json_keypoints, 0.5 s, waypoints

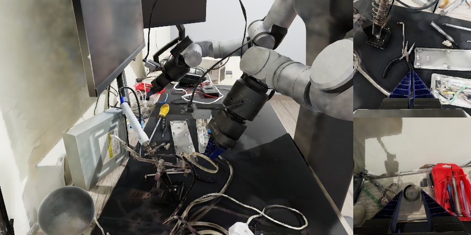R 571 -339 18, 78 -8 -62, -10 -100 0, 52. L 318 146 12, 53 12 -84, 23 -97 0, 8. Camera 337 750 406, 8 -91 -41, -100 -9 -1
{"right": {"points": [477.4, -330.1, 92.1, 575.0, -303.5, 18.1, 567.8, -375.1, 18.0]}, "left": {"points": [254.2, 131.6, 113.2, 320.8, 132.8, 12.4, 314.3, 160.0, 12.3]}}

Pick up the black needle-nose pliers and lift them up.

{"right": {"points": [456.8, -328.5, 108.3, 554.8, -301.8, 35.3, 547.7, -371.9, 34.2]}, "left": {"points": [251.9, 135.4, 141.3, 316.4, 134.6, 39.6, 311.7, 154.0, 38.5]}}
